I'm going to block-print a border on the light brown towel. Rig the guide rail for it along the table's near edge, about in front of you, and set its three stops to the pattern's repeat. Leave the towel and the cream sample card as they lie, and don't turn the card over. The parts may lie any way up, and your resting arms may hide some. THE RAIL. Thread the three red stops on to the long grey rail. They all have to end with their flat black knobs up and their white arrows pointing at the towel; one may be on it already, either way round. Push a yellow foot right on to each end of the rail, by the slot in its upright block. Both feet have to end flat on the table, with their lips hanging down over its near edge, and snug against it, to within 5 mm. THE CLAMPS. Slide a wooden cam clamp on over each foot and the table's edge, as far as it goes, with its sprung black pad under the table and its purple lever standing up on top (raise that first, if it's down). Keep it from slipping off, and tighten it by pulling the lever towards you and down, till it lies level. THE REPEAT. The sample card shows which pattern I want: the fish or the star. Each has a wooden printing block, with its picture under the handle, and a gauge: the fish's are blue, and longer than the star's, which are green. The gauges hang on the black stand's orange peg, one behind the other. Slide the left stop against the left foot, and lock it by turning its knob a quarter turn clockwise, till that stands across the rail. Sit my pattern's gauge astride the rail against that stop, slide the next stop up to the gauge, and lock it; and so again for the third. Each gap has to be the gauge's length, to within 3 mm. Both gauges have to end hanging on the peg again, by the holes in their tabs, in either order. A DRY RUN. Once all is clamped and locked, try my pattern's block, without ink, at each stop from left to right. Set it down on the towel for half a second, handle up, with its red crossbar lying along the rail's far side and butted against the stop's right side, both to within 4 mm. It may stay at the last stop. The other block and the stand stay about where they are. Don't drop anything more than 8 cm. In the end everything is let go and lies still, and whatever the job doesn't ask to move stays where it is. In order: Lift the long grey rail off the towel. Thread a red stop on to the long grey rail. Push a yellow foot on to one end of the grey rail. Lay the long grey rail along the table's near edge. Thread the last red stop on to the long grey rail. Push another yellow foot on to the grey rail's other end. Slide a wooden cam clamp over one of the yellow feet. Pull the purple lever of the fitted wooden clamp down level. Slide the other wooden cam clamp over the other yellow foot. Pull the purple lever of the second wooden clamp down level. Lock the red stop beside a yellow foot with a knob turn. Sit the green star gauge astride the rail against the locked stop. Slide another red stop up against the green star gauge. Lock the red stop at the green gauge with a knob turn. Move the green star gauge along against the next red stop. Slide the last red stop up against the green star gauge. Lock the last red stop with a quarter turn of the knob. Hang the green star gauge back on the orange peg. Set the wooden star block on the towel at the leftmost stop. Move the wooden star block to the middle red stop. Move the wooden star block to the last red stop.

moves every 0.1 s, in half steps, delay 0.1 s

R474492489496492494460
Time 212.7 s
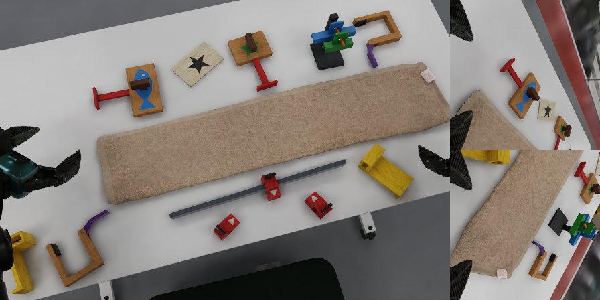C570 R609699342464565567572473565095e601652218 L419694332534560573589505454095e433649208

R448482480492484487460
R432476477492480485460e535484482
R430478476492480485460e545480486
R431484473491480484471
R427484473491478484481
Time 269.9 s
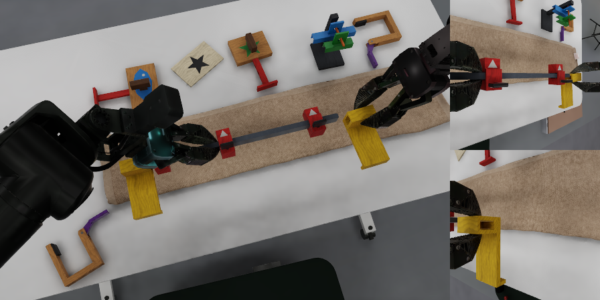C570 R564679337456588485528498404024e631578282 L496680320570569519525501403010e411619236

R492492506502506501490
R494492504
R499496502
R501498503
hold
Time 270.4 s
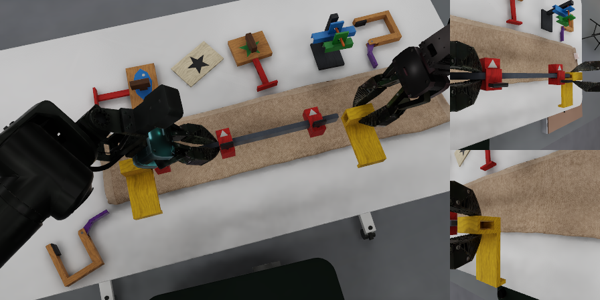C570 R563678337455588487525499403024e631578281 L496680320570569519525501403010e411619236

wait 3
R495496503
R489494501
R487492500503502499490
R484492497
R484494497
R488496498
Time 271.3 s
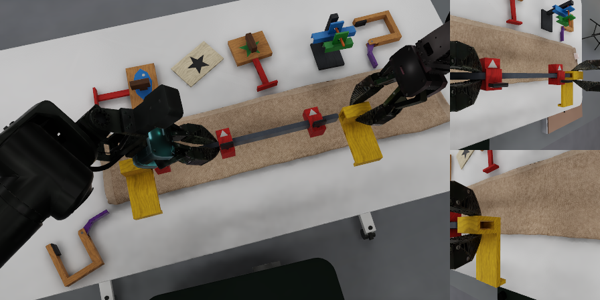C570 R561677337455589489524500403024e631577281 L496680320570569519525501403010e411619236

R487498496
R483498494
R485500495
R484500497
R485500495
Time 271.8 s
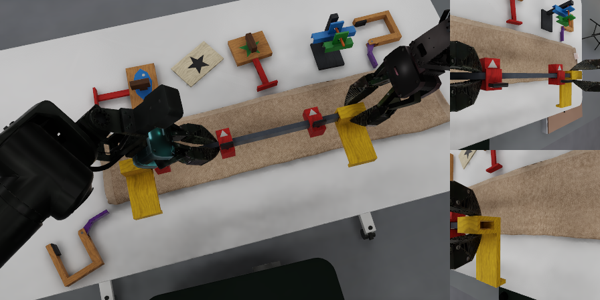C570 R558677337455589490524501403024e631577282 L496680320570569519525501403010e411619236

R483500494
R483500494
R485502495
R485500495
R485500495
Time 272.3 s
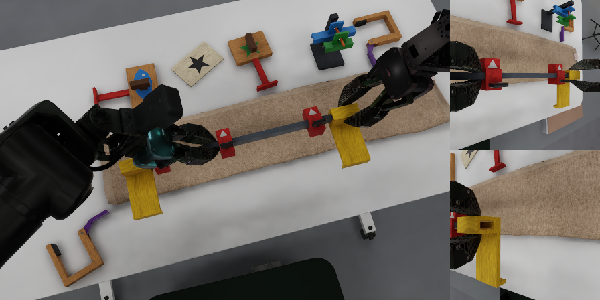C570 R555677336455589490524501403024e630577283 L496680320570569519525501403010e411619236

R483502494
R485502495
R491500495
R495500496
R495500496
